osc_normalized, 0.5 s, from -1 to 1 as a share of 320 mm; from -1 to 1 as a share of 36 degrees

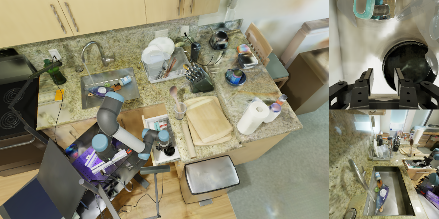R 317 -343 -58, 0 0 -100, 81 -58 0, 30. Camera -133 -725 1592, 39 32 -86, 64 -77 0

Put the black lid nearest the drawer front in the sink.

[0.001, 0.000, -0.038, 0.000, 0.000, 0.000, 0.30]
